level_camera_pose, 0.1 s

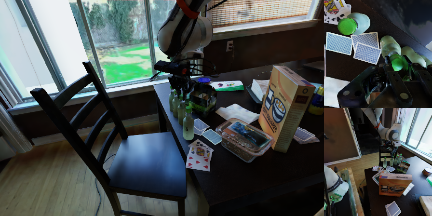R 64 350 641, 2 100 1, -74 1 67, 26. Camera 514, -4 53 84, 100 8 0
R516588410502600501426501567026

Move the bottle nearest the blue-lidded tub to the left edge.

R515589411500600500427500568000
